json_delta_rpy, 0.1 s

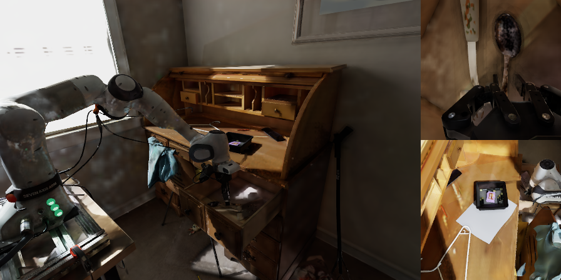R 586 -320 199, -4 -16 -99, 81 57 -12, 31. Camera -43 -804 847, 69 62 -38, 65 -76 -6

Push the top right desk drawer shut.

{"arm": {"position": {"x": -3.1, "y": 0.2, "z": 10.5}, "rotation": {"roll": 0.0, "pitch": 0.0, "yaw": -0.1}, "grip": 0.35}}
